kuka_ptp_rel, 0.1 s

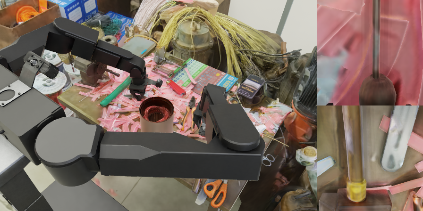R joints -95 56 112 -97 81 24 -70, 441 -326 144, -1 0 -100, -26 97 1, 58. L joints 78 -14 -111 64 85 -8 -63, 512 61 18, 1 -1 -100, -88 -48 0, 43. Camera -156 -570 930, 54 42 -73, 61 -79 0

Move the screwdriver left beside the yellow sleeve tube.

R: GRIP(58.4)
L: PTP_REL {A1 0.00, A2 0.00, A3 0.04, A4 0.05, A5 -0.03, A6 0.06, A7 -0.03}
L: GRIP(42.7)
